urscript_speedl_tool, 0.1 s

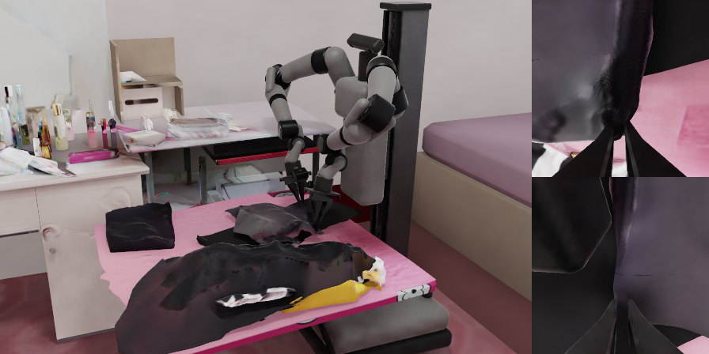R 118 768 1873, 22 92 -33, -96 14 -23, 9. L 161 764 1710, -17 96 -24, 95 22 24, 9. Camera 825, 0 34 94, 100 0 0

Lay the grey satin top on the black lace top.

speedl(in_tool([-0.005, 0.000, 0.004, 0.00, 0.00, 0.00]), a=5) # right
rq_move(255) # right
speedl(in_tool([0.004, 0.003, 0.004, 0.00, 0.00, 0.00]), a=5) # left
rq_move(255) # left
